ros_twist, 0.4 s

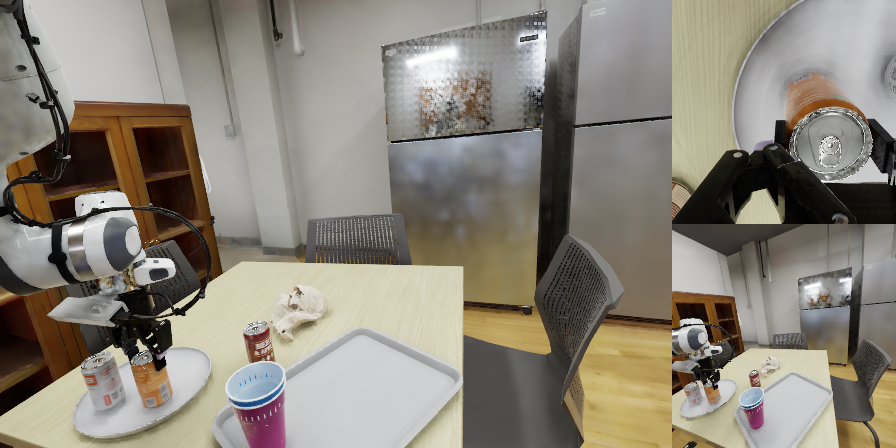R 418 230 92, 0 0 -100, -2 100 0, 59. Camera -20 -358 490, 91 33 -25, 31 -94 -11

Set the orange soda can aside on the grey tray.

twist: {linear: {x: -0.001, y: -0.002, z: 0.005}, angular: {x: 0.00, y: 0.00, z: 0.00}}
gripper: {position: 0.019}
